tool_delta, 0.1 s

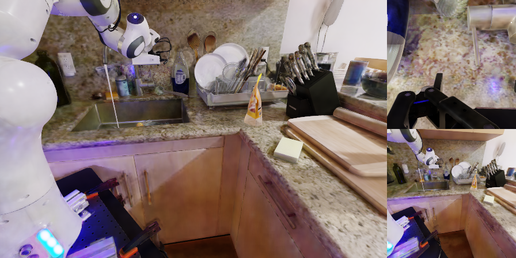R -256 179 1172, -5 65 75, -100 0 -7, 89. Camera 370, 0 46 89, 100 1 0

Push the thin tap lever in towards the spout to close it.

R515505477498503499500
